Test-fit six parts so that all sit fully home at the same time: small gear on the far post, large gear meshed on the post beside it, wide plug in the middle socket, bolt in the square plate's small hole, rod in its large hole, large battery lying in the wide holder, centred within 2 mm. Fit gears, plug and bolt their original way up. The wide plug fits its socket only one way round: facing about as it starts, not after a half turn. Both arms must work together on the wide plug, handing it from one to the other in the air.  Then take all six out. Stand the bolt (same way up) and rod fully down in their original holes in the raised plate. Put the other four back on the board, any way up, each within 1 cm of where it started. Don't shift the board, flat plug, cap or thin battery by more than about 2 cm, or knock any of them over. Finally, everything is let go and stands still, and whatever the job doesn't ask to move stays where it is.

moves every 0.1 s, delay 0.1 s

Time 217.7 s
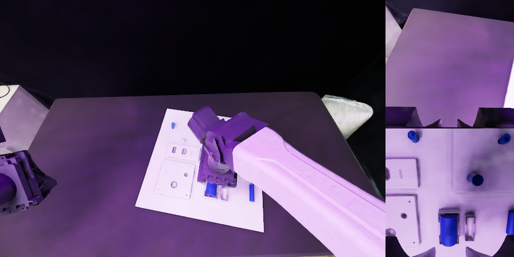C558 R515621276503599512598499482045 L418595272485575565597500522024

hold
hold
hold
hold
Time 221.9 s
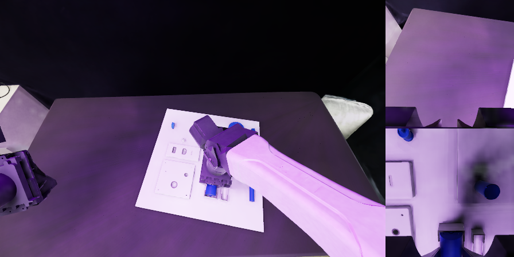C558 R515630278501599513598501482029 L418595272485575565597500522024

R498464504509500505490
R499472504507500504490
R499480503505500502490
R500487502503500501490
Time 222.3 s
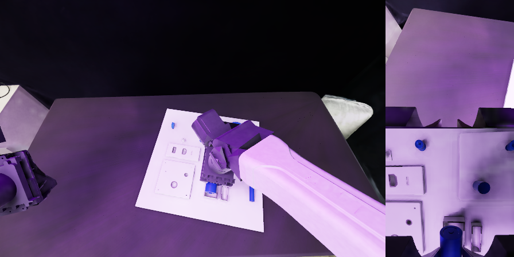C558 R514623279497598519598506482029 L418595272485575565597500522024

R500489502
R500489502
R500489502
R500490502
R500490502503500501490
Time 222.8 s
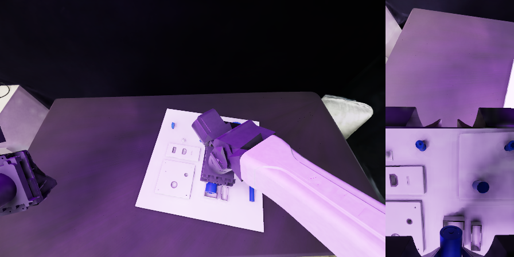C558 R514623278497598519598506482029 L418595272485575565597500522024

R499491503503500501490
R499494503
R500498502
hold
